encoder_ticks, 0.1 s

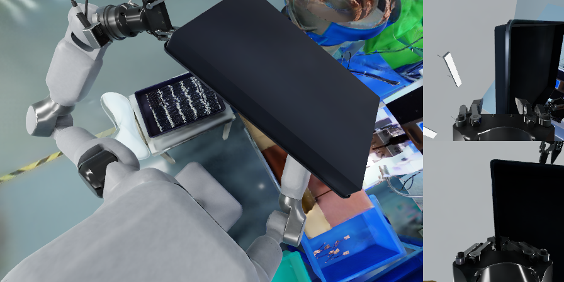R joints -19 80 -2 75 -93 -4 57, 551 63 437, 8 53 84, -97 -17 20, 8. L joints 86 -26 -88 -118 -51 -22 43, 373 257 519, 53 -79 31, -21 -47 -86, 58. Camera 133 -14 862, 18 18 -97, 70 -71 0
1828,2955,2021,2904,986,2003,2691,8,3024,1747,1041,706,1473,1797,2536,58

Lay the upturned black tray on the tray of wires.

1828,2955,2021,2904,986,2003,2691,0,3014,1803,1082,690,1493,1808,2462,57
